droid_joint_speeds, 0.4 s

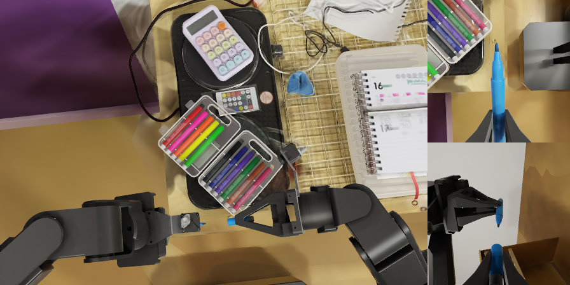R joints -37 15 24 -109 -109 -52 65, 406 15 212, 0 97 -24, 0 -24 -97, 10. L joints 93 -47 -98 98 87 -40 -60, 407 141 185, -1 -40 -92, -100 2 0, 11. Camera 385 66 899, 21 -3 -98, -12 -99 0

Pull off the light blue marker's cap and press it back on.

[-0.01, -0.04, 0.04, 0.03, 0.02, 0.01, -0.04, 1.00, 0.00, 0.00, 0.00, 0.00, 0.00, 0.00, 0.00, 0.95]
